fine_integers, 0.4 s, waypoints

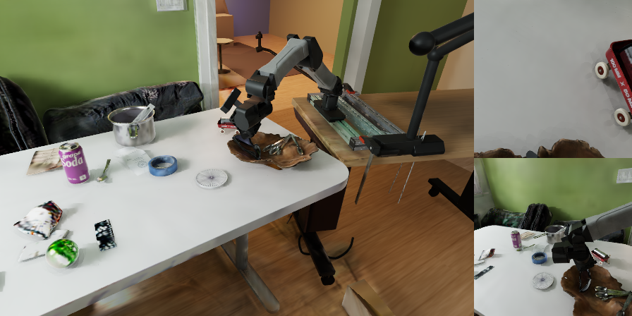R 400 205 65, 38 -63 -68, -54 -75 39, 8. Camera 566 1168 566, -12 -85 -52, -99 14 0
39996,20529,6524,23815,-5626,7548,775

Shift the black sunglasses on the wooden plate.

39855,20604,6262,23882,-5656,7478,2194
